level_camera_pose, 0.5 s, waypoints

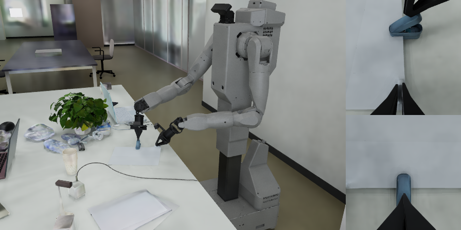R -223 820 1791, -3 88 -48, -100 -1 3, 0. L -100 843 1764, -70 71 7, 10 0 100, 6. Base. Camera 884, 0 34 94, 100 0 0
R444705698497588452400499503000 L475711691430571507510500600006 B500500500

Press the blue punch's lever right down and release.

R445708699497588453400499503000 L475711691430571507510500600004
